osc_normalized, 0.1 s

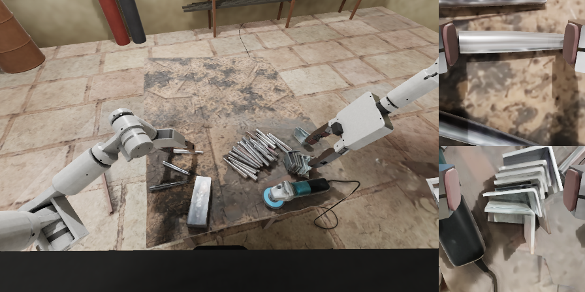R 505 -379 158, 8 36 -93, 98 -20 0, 101. L 613 188 31, 39 -18 -90, -12 -98 15, 102. Base. Camera 65 2 812, 59 0 -81, -1 -100 0

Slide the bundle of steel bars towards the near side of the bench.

[0.000, 0.000, 0.000, 0.000, 0.000, 0.000, -1.00, 0.002, -0.014, 0.000, 0.000, 0.000, 0.000, -1.00, 0.000, 0.000, 0.000]
